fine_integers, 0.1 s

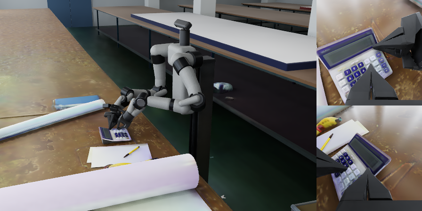R 513 79 32, 48 66 -58, 71 -68 -18, 0. L 475 128 46, 47 -42 -78, -53 -84 13, 0. Base. Camera 853 1862 823, -31 -89 -34, -94 33 0
51348,7927,3236,-22685,-8481,-10347,0,47478,12837,4603,26142,-6935,8532,0,0,0,0

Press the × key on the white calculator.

50773,7824,2403,-22843,-8474,-9968,0,47118,12574,3580,26090,-6965,8508,0,0,0,0
